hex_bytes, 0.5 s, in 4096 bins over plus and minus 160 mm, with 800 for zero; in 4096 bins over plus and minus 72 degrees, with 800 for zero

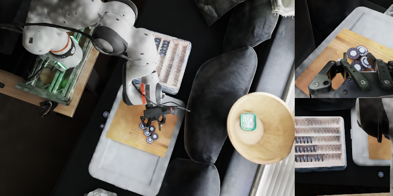R 39 1327 116, 8 66 -75, -98 -9 -19, 53. Camera 1200, 0 98 22, 100 0 0

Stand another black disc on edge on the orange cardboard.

81C7F3A0C80184D80750B
